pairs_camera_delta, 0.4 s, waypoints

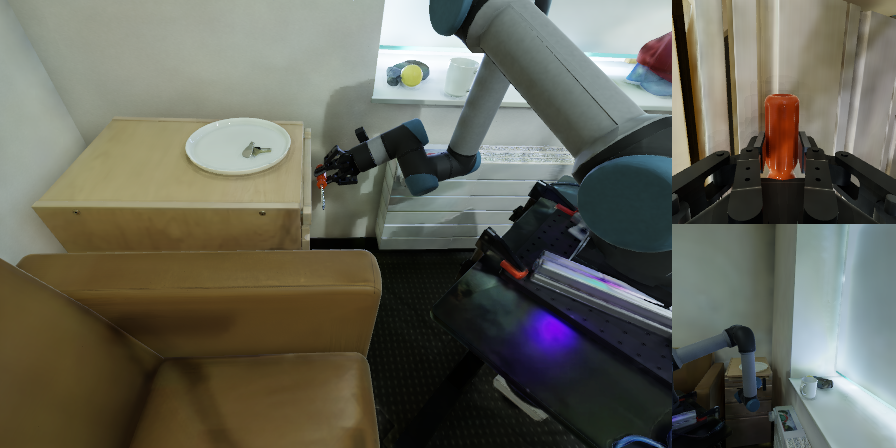R -37 -139 938, -89 36 29, 46 61 65, 28. Camera 516, 5 -70 -71

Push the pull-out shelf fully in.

position x=+1 y=+2 z=+5 rotation rx=+0.0 ry=-0.3 rz=+0.7 grip=-28
